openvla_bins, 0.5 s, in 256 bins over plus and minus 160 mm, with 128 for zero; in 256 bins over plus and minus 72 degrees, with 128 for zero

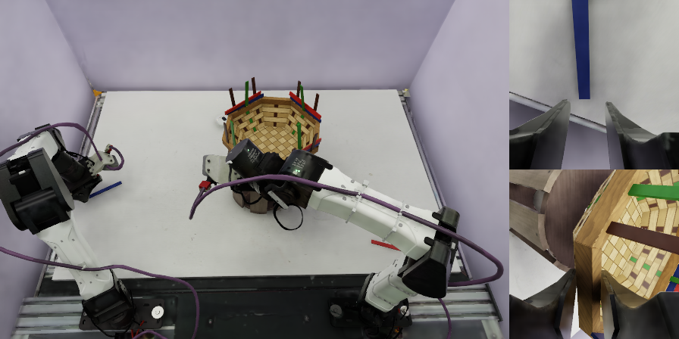R 16 -6 791, -27 -18 95, 8 -98 -16, 19. L -504 72 1022, 19 46 87, 52 70 -49, 31. Camera 927, 1 -55 -84

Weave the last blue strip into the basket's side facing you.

158 138 122 127 104 92 0 128 133 135 128 128 128 93
